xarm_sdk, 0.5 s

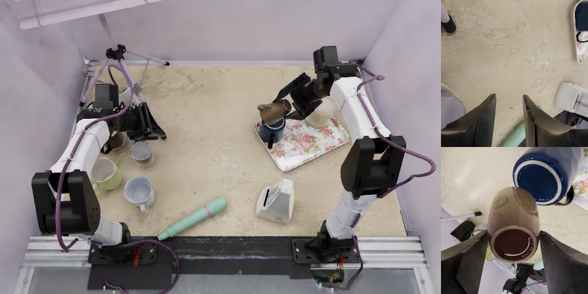R 406 -184 181, 33 37 -87, -65 -59 -49, 56. L 332 209 146, 43 -55 -72, 1 -79 61, 27. Camera -152 18 966, 47 -1 -88, 0 -100 0
right.set_servo_cartesian([406.1, -184.3, 180.8, -150.6, 2.4, -46.5])
right.set_gripper_position(552)
left.set_servo_cartesian([332.4, 209.0, 145.9, 139.4, -19.3, 16.7])
left.set_gripper_position(264)

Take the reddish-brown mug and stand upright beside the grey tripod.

right.set_servo_cartesian([380.5, -117.4, 232.2, -121.5, 10.4, -38.6])
right.set_gripper_position(148)
left.set_servo_cartesian([343.4, 127.1, 176.4, 112.3, -9.2, 22.0])
left.set_gripper_position(455)
